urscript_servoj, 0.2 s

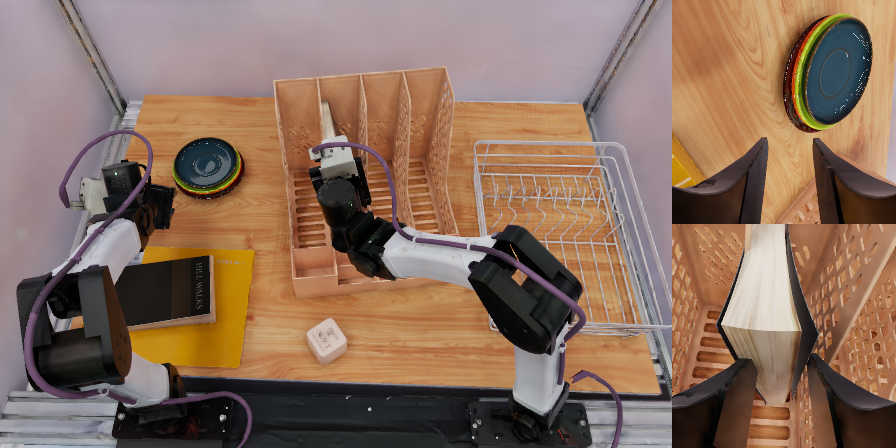R joints 51 109 68 26 43 0, 411 19 170, 97 12 -19, 16 -97 19, 37. L joints 12 84 47 -5 -4 -69, 390 363 109, 69 22 -69, 72 -21 66, 29. Camera -172 8 961, 52 2 -86, 2 -100 -1
servoj([0.8984, 1.9007, 1.1784, 0.4593, 0.7540, 0.0003]) # right
rq_move(142) # right
servoj([0.2025, 1.4663, 0.8128, -0.0890, -0.0700, -1.2112]) # left
rq_move(168) # left

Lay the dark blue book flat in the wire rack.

servoj([0.9171, 1.7877, 1.1922, 0.3215, 0.7651, 0.0458]) # right
rq_move(255) # right
servoj([0.1680, 1.3695, 0.7728, -0.1533, -0.0153, -1.0635]) # left
rq_move(42) # left
